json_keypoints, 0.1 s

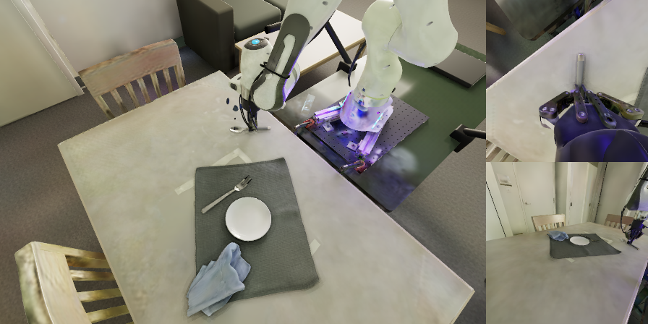R 338 -236 16, 0 0 -100, 55 84 0, 11. Camera 762 260 736, -34 -44 -83, -79 61 0
{"arm": {"points": [337.9, -235.2, 136.4, 329.4, -248.7, 16.5, 346.3, -222.8, 16.4]}}

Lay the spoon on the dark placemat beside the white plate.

{"arm": {"points": [336.3, -234.1, 138.1, 330.0, -242.7, 18.1, 341.2, -225.6, 18.1]}}
